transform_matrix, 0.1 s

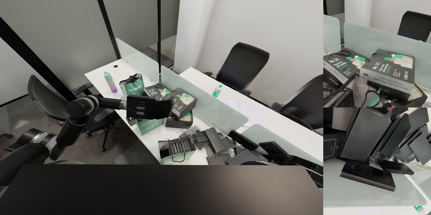R 110 -661 350, -7 65 -76, 99 10 -1, 102, tips -35 87 165, 25 196 216, 23 222 191, 23 241 161. L 497 57 411, -14 -39 -91, -57 79 -25, 103, tips -30 -94 162, 21 -203 203, 17 -228 178, 16 -246 146. Base. Camera 113 1 947, 59 0 -81, 1 -100 0
right matrix: -0.075 0.995 -0.072 0.110 0.752 0.104 0.650 -0.661 0.654 -0.006 -0.756 0.350; gripper: 0.102; thumb: -0.035 0.087 0.165; index: 0.025 0.196 0.216; middle: 0.023 0.222 0.191; ring: 0.023 0.241 0.161
left matrix: -0.812 -0.566 -0.141 0.497 -0.481 0.786 -0.388 0.057 0.331 -0.247 -0.911 0.411; gripper: 0.103; thumb: -0.030 -0.094 0.162; index: 0.021 -0.203 0.203; middle: 0.017 -0.228 0.178; ring: 0.016 -0.246 0.146
base: 0.000 0.000 0.000

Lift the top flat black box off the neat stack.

right matrix: -0.073 0.995 -0.073 0.110 0.752 0.103 0.651 -0.661 0.655 -0.007 -0.755 0.350; thumb: -0.035 0.087 0.164; ring: 0.022 0.241 0.160
left matrix: -0.852 -0.497 -0.164 0.467 -0.412 0.831 -0.375 0.040 0.323 -0.252 -0.912 0.439; gripper: 0.102
base: 0.000 0.000 -0.001
